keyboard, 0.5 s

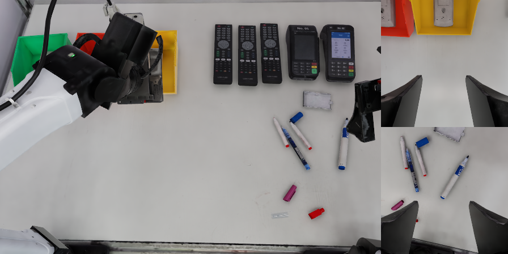R 323 529 250, -13 83 55, 97 0 24, 74. L -129 543 335, 0 79 61, 100 0 1, 63. Camera 703, -3 91 42, 100 4 0

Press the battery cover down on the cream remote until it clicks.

esc
